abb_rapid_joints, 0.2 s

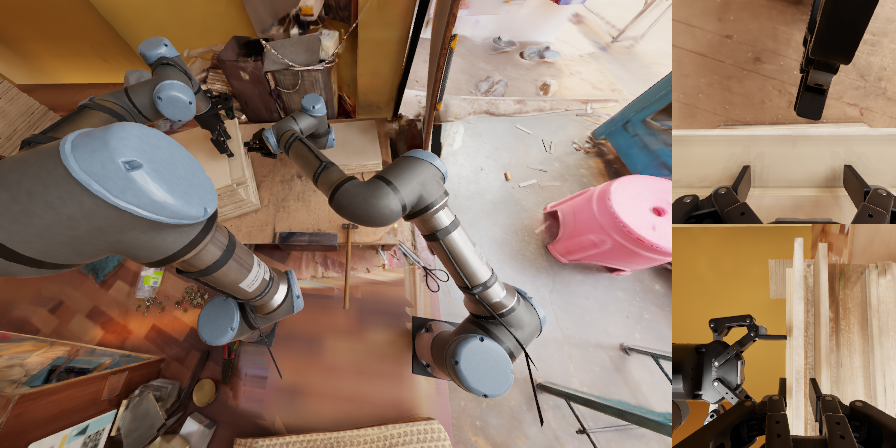R joints -44 -156 -31 -173 214 -91, 577 425 196, -21 98 0, 0 0 -100, 25. L joints -59 -103 -94 -72 90 95, 558 488 206, 0 0 -100, -90 -44 0, 88. Camera 72 -21 765, 37 12 -92, 14 -99 -7
T_ROB_R: MoveAbsJ [-43.9,-156.2,-31.4,-172.5,213.7,-90.6], vmax, fine, tool0;
T_ROB_R: g_MoveTo 25.2;
T_ROB_L: MoveAbsJ [-58.5,-103.4,-94.2,-72.3,90.2,95.1], vmax, fine, tool0;
T_ROB_L: g_MoveTo 87.6;

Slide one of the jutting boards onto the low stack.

T_ROB_R: MoveAbsJ [-42.9,-157.7,-28.6,-174.0,214.7,-90.6], vmax, fine, tool0;
T_ROB_R: g_MoveTo 25.8;
T_ROB_L: MoveAbsJ [-58.1,-103.4,-94.7,-71.8,90.2,95.5], vmax, fine, tool0;
